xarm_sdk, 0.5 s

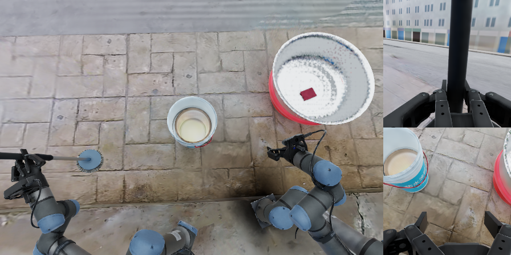R 372 -373 615, 48 -2 -88, 1 -100 2, 88. L 720 649 772, 98 20 0, 19 -97 12, 26. Camera 399 51 1555, 21 -8 -97, -37 -93 0
right.set_servo_cartesian([372.0, -373.4, 614.6, 178.5, -28.8, 1.2])
right.set_gripper_position(850)
left.set_servo_cartesian([719.9, 648.9, 772.0, 88.3, -83.3, 103.0])
left.set_gripper_position(256)

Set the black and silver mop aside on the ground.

left.set_servo_cartesian([720.5, 770.7, 691.3, 90.6, -82.9, 105.0])
left.set_gripper_position(3)
